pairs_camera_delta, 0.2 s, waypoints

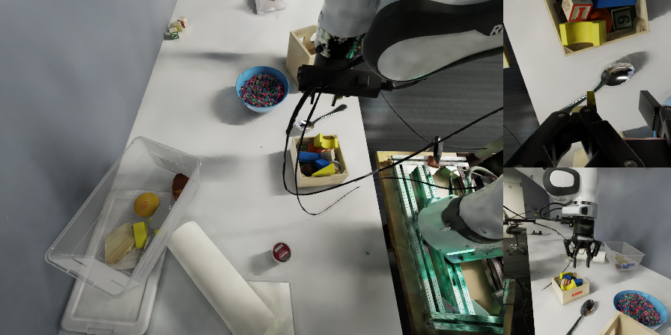R 178 -169 581, 12 35 93, -97 -15 18, 47. Camera 627, -2 -45 -89

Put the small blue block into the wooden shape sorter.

position x=+6 y=+33 z=-15 rotation rx=+4.0 ry=+1.1 rz=-1.5 grip=-1
